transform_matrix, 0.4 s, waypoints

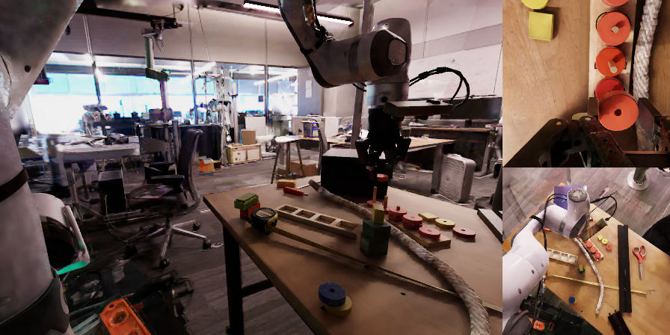R 706 -48 102, 2 -1 -100, -88 47 -2, 36. Camera 69 -308 265, 62 75 -22, 77 -64 -3
matrix: -0.468 -0.883 0.016 0.706 -0.884 0.468 -0.008 -0.048 0.000 -0.018 -1.000 0.102; gripper: 0.036

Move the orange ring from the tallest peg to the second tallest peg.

matrix: -0.455 -0.890 0.002 0.686 -0.890 0.455 -0.001 -0.070 0.000 -0.002 -1.000 0.075; gripper: 0.025
